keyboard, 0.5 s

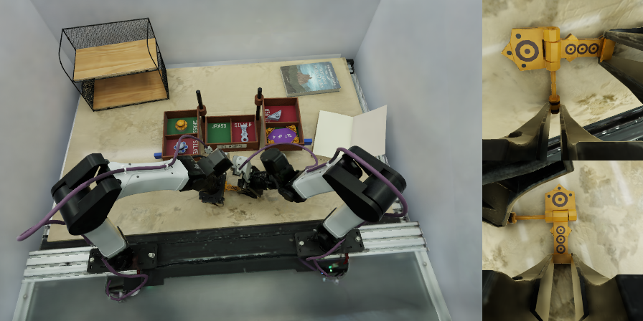R -10 882 363, -82 54 17, 20 1 98, 22. L -75 879 314, 24 95 18, 96 -21 -16, 11. Camera 902, -1 88 47, 100 1 0

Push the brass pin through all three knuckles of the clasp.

R> a1 r6 w1 x22 L> d3 r2 w17 i2 x11
